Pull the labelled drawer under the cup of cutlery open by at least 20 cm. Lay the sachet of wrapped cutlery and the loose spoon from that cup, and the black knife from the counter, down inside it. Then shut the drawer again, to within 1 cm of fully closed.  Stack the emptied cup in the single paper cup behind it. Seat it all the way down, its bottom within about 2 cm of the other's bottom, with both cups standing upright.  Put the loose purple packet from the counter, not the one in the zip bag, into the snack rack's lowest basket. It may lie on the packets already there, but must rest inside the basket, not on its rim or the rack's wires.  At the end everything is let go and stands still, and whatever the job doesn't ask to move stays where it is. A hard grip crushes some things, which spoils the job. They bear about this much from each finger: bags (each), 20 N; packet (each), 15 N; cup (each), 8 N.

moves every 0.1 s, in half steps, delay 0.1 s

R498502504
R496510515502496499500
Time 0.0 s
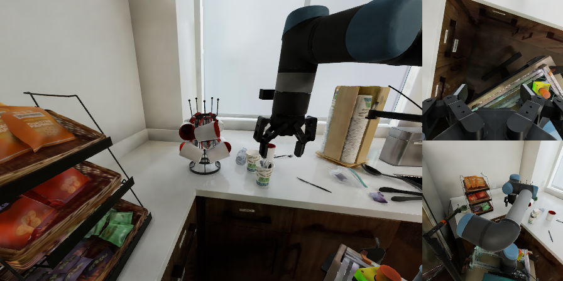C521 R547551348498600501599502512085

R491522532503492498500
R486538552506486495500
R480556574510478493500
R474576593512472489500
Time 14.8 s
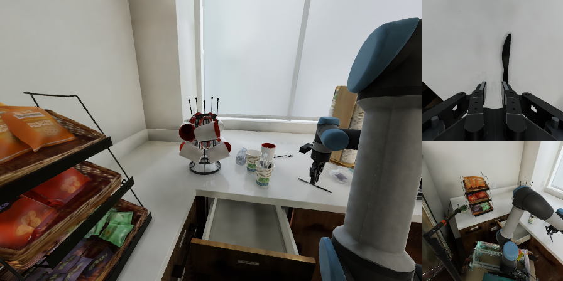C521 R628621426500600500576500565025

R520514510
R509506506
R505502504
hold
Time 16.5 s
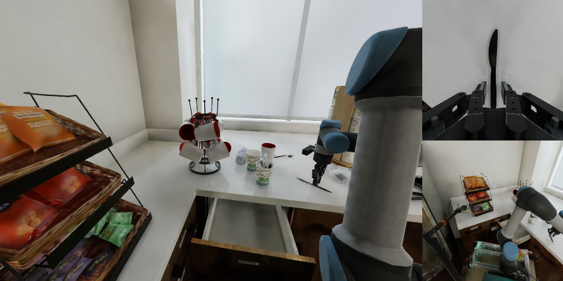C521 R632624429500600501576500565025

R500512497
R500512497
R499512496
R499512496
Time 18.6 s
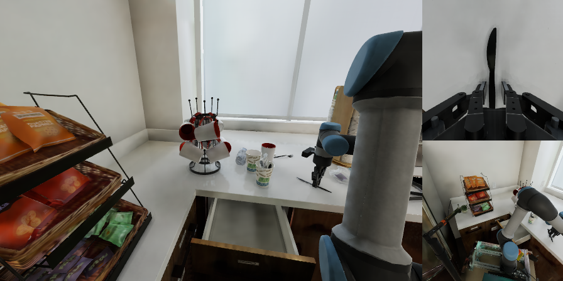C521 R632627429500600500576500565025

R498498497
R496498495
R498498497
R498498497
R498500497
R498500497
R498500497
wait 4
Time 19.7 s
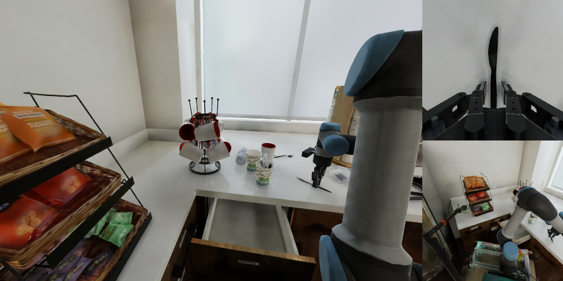C521 R632627429500600500576500565025

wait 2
R500500500500498500475
R500500500500498500475
R500500500500498500475
hold
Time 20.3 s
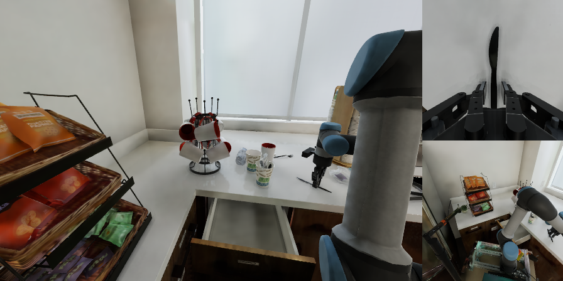C521 R632627428500600500576500565020

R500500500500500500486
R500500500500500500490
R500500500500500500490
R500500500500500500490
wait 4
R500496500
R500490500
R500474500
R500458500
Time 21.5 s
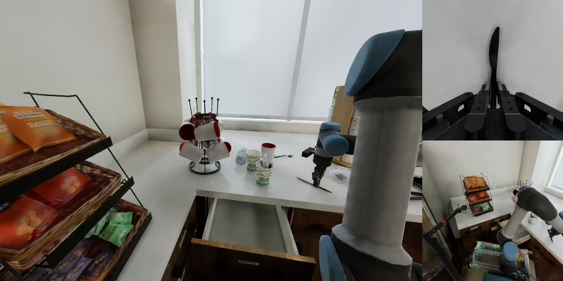C521 R632626428500600500575500566010

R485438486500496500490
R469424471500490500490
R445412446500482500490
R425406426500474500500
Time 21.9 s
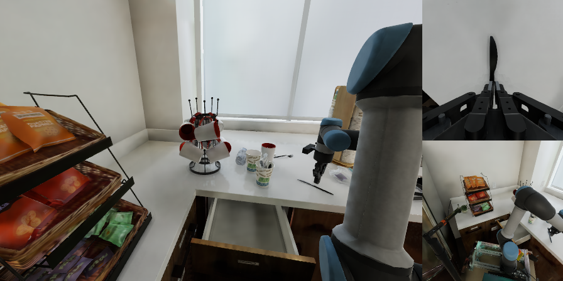C521 R630620427500600500574500567003

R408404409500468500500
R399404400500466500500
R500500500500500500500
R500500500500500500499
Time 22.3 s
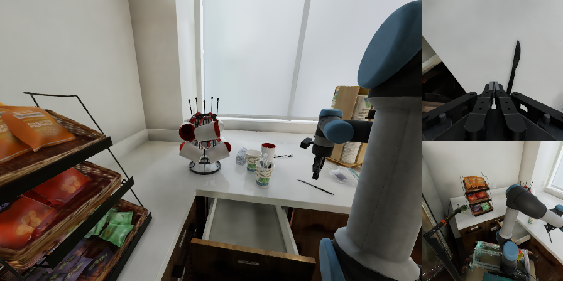C521 R621609418500600500566500575001

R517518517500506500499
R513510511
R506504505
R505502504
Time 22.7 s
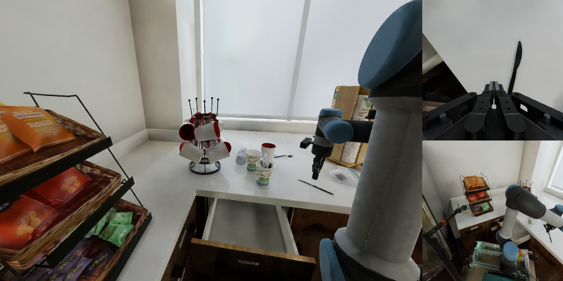C521 R621610418500600500567500574001

R505502504
R505502504
R510510507500504500524
R518518511500508500524
R522526513500510500524
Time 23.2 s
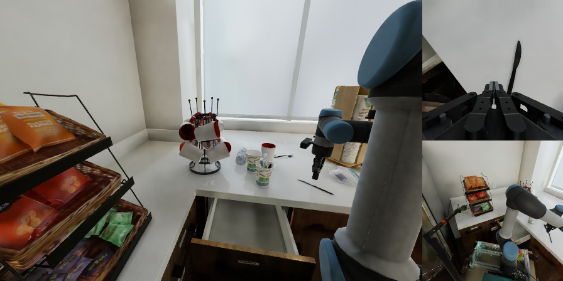C521 R622610419500600500567500574001

R526530515500512500524
R526532515500512500513
R525532514500512500500
R522528513500510500500
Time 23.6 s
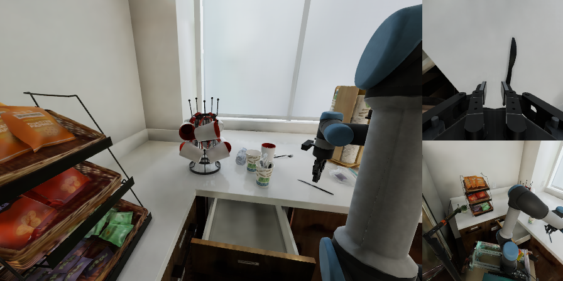C521 R625614420500600500571500571025

R521526512500510500500
R518524511500508500500
R518522511500508500500
R516520511500508500500
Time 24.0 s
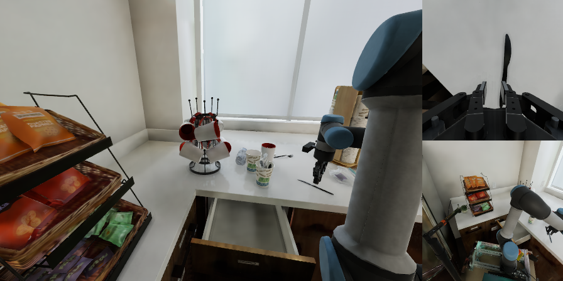C521 R627617422500600500573500568025

R514518509500506500500
R513516508
R512514506500506500500
R510512507
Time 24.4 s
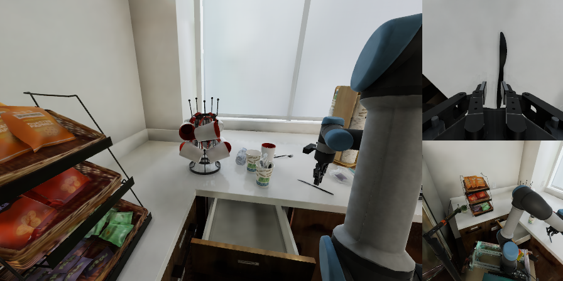C521 R629619423500600500575500566025

R509512506
R509510506
R508510504500504500500
R508508504
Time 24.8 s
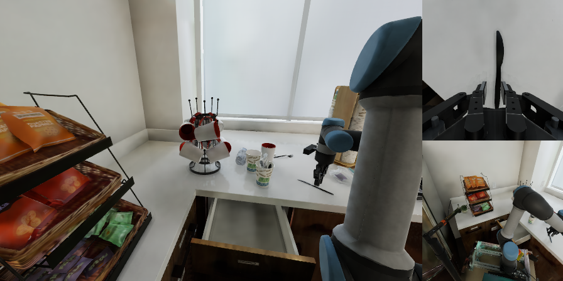C521 R630621424500600500576500565025

R506508505
R505506504
R505506504500502500500
R505506504
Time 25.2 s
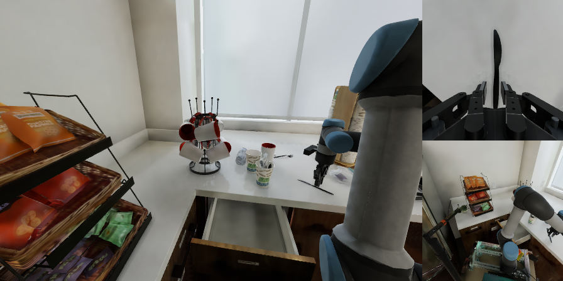C521 R631622424500600500577500564025

R505506504500504500500
R505506504
R505506504
R505506504
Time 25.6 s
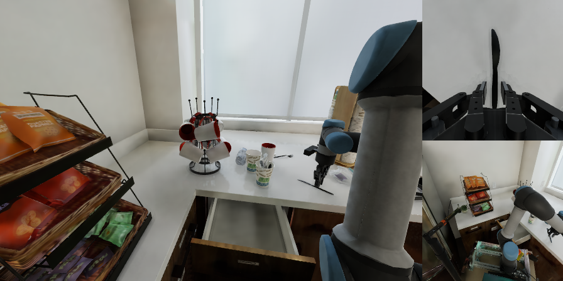C521 R631623424500600500578500563025

R505506504
R505506504
R504504502500502500500
R504502502
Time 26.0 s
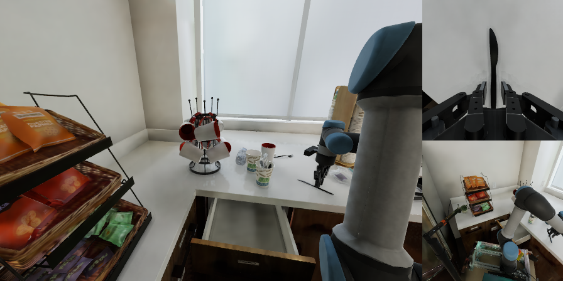C521 R632623425500600500578500562025

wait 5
R500502500
R500504500
R500506500
R500508500
R499508498
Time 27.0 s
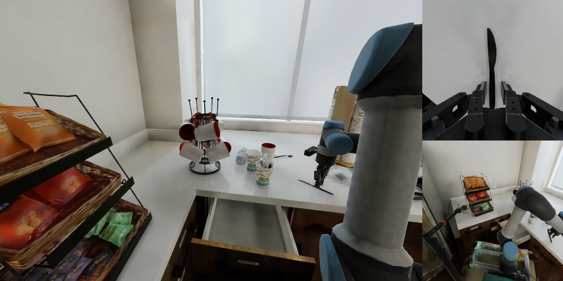C521 R633624425500600500579500562025

R499508498
R499510498
R498510497
R498512497
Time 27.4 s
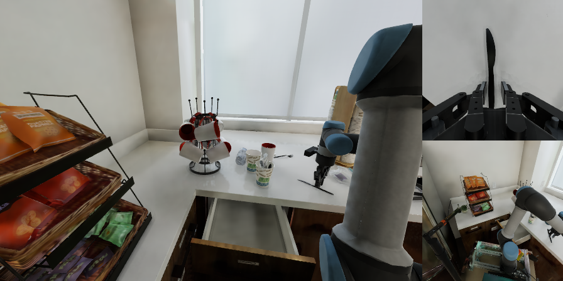C521 R633624425500600500579500562025

R498510497
R498510497
R496510495
R496510495
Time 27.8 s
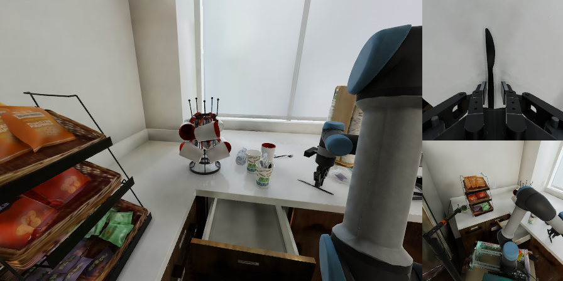C521 R633625426500600501579500561025

R496512495
R496512495
R496512495
R496510495
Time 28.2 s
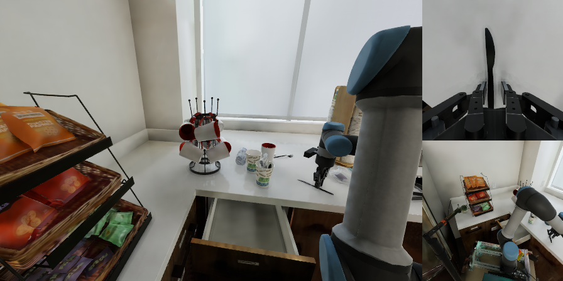C521 R633626426500600501579500561025

R496510495
R496510495
R496510495
R496512495
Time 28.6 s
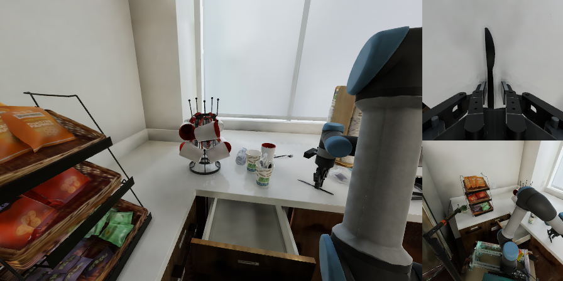C521 R633627426500600501579500561025

R496512495
R496512495
R500500500
hold
R499498498
hold
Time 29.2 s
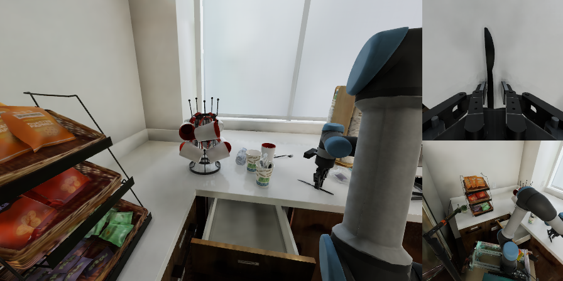C521 R633627426500600501579500561025

hold
hold
R499500498500500500475
R499500498502500499475
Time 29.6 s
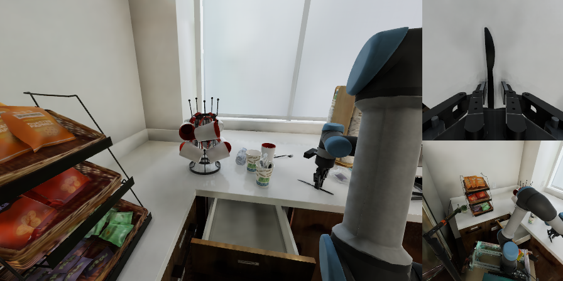C521 R633627426500600500579500561025

R500500500502500499475
hold
R499494498500500500486
R499496496500500500490
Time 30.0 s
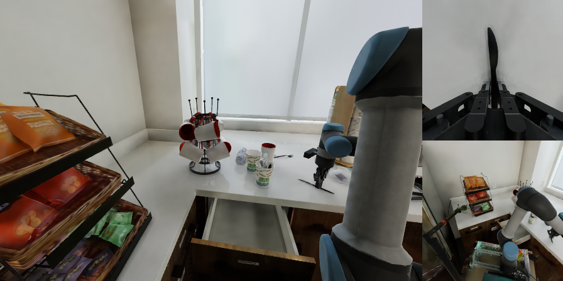C521 R633627426500600501579500561010

R499496496500500500490
R499496498500500500490
hold
hold
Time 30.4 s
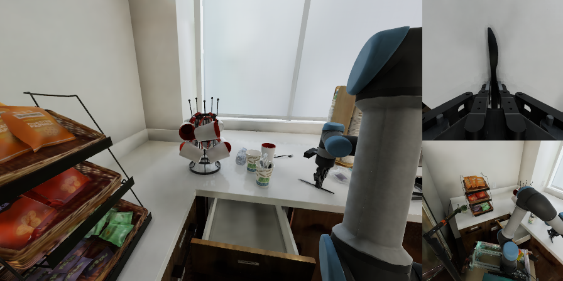C521 R633626426500600501579499561010

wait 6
R499496498
R499492498
R499476498
R500460500
R485440486500494500490
R470424473500488500490
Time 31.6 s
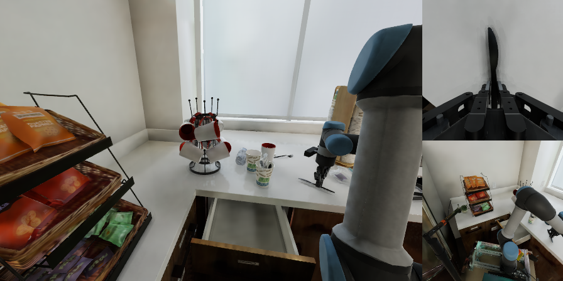C521 R633624425500600500579500561010

R445414449500480500490
R423406430500472500490
R409404413500466500490
R399404403500462500490
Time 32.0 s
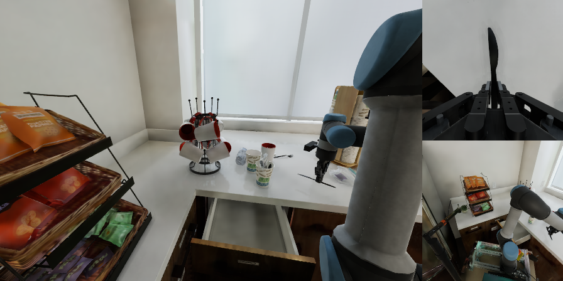C521 R627614420500600500574500567010

R392404398500460500490
R391404396500460500490
R390406395500460500490
R390406395500460500490
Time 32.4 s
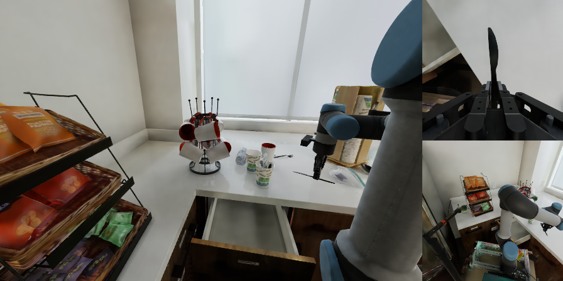C521 R615602408500600500563500578010

R389406393500458500490
R389406393500458500490
R389404393500458500490
R389404393500458500490
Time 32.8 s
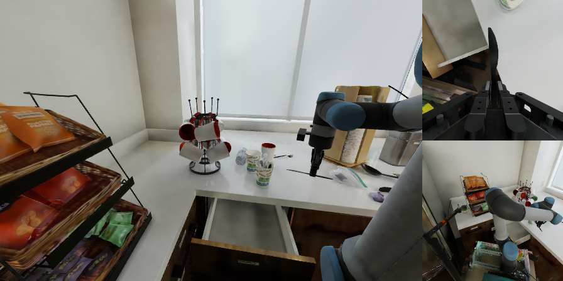C521 R602590396500600500549500587010

R389404393500460500490
R390404395500460500490
R416426420500470500490
R445448446500478500490
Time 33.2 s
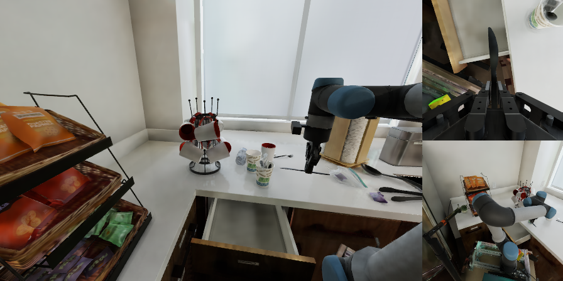C521 R588579383500600500534500594010

R469468471500486500490
R485482486500492500490
R492490496
R497494500
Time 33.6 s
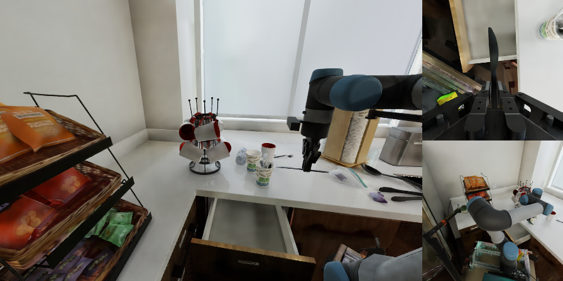C521 R583575377500600500527500596010

R498496501
R500496503
hold
hold
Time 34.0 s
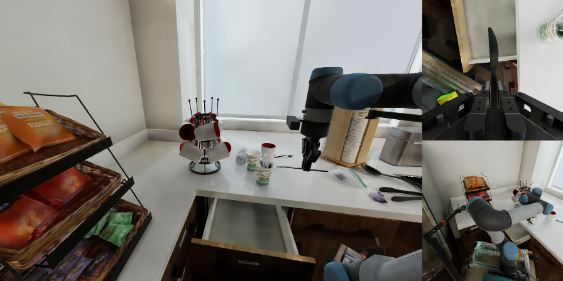C521 R583574377500600500526500597010

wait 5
R498508504
R492522516
R482546533
R468576551
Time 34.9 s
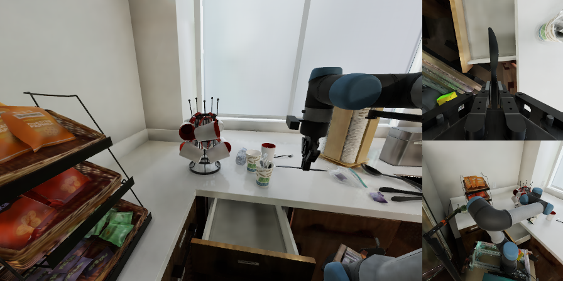C521 R583575378500600500526500596010

R454610566
R437642576
R420674577
R405700570
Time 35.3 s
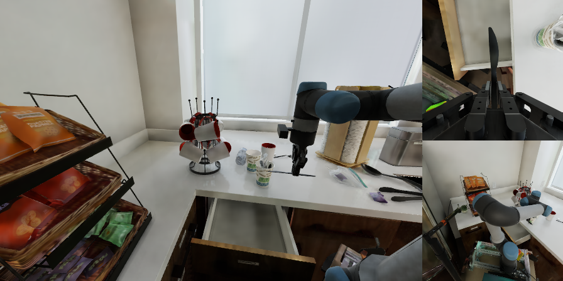C521 R578586386500600500526500596010

R393722554
R383738534
R409688518
R406692497
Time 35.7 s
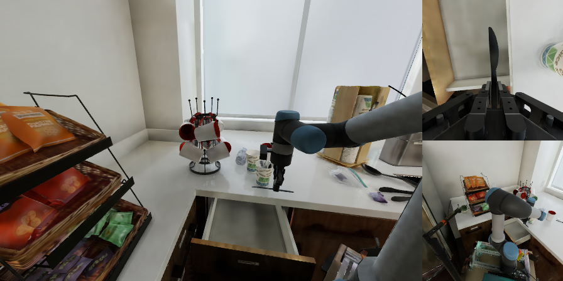C521 R566611394500600500526500596010

R406694477
R402706458
R403710440
R411702426
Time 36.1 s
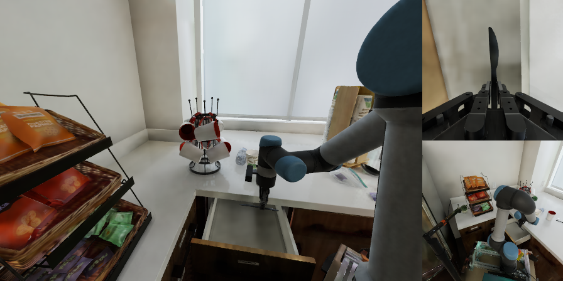C521 R554634394500600500526500596010

R424684417
R437658417
R453626426
R468592439
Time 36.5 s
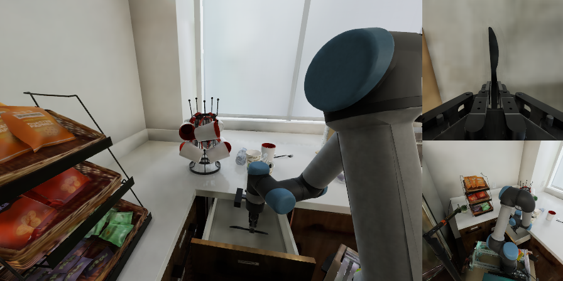C521 R544656385500600500526500596010

R481558457
R490534473
R495518484
R497510490
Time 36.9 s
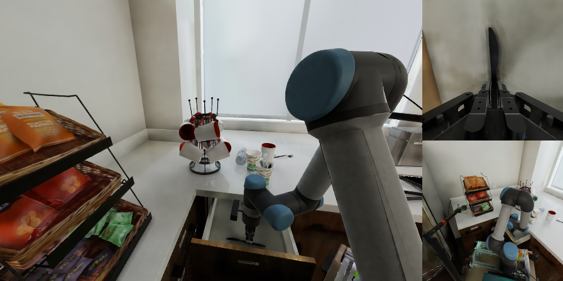C521 R541665380500600500526500596010

R500506493
R500504493
R501502494
R501500494
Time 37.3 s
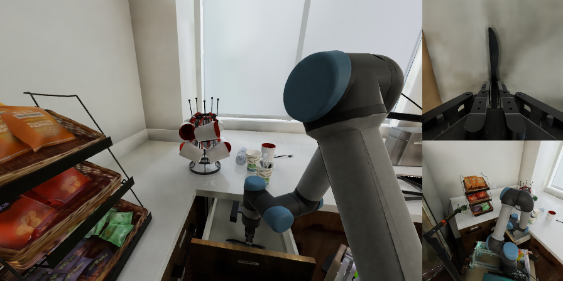C521 R541666379500600500526500596010

R500500497
hold
hold
hold
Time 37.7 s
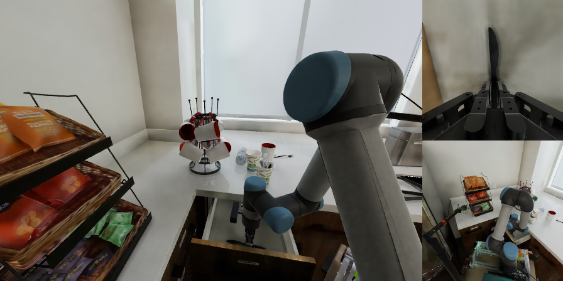C521 R541666379500600500526500596010

hold
R500494503500500500540
R500490503500500500540
R500470503500500500540
R500452503500500500540
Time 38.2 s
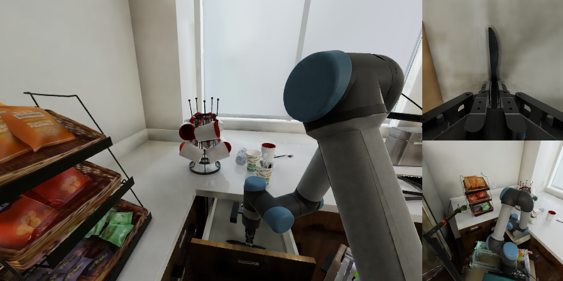C521 R541666379500600500526500596014

R500410503500504500540
R500374503499508498529
R500352503494524495514
R500340503490538493512
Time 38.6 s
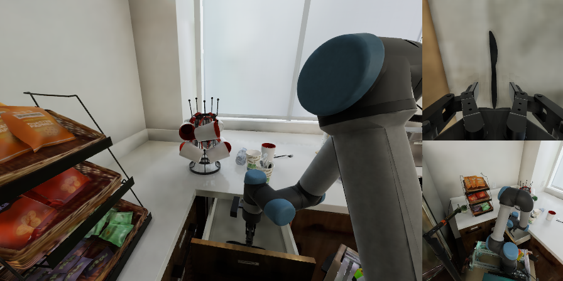C521 R541657379500600499528501596053

R501338502486550491507
R501336502482556489500
R500336500482560489500
R500336500481562487500
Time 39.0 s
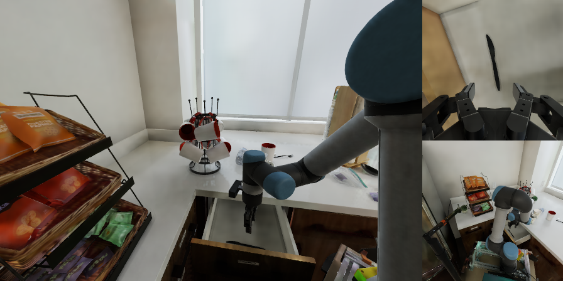C521 R541638379503600493545505589062

R504340505481564487500
R506342511479564488500
R513350525479566488500
R519358536479566488500
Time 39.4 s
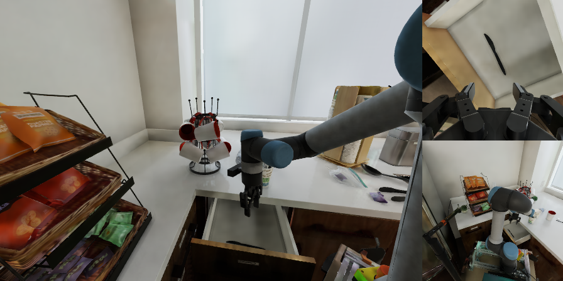C521 R541620379505598483567509574062

R529368556481566487500
R535378571481564487500
R545388588481564487500
R549398600479564488500
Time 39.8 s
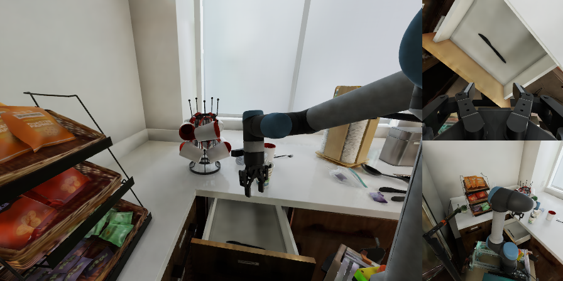C521 R544604384505596473585511552062

R555404608479564488500
R557408614479566488500
R559412618479566488500
R561412619479566488500
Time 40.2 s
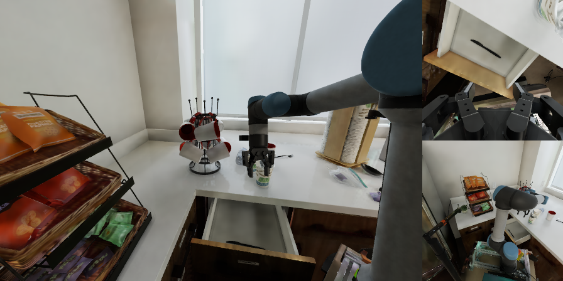C521 R550592397501593464596510527062

R561414619479566488500
R561414619479564488500
R561414619479564488500
R561414619479564488500
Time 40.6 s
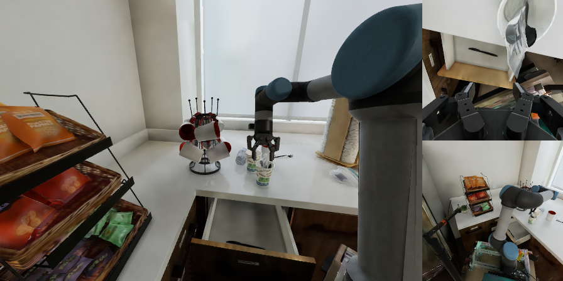C521 R557582411495590456600506499062

R548434592484550492500
R533454562490534493500
R520474537495520496500
R511488519496510498500
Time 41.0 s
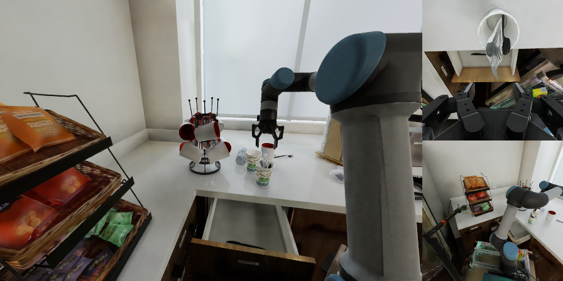C521 R562574422488587452598501478062

R507494510
R505498506
R504498505
hold
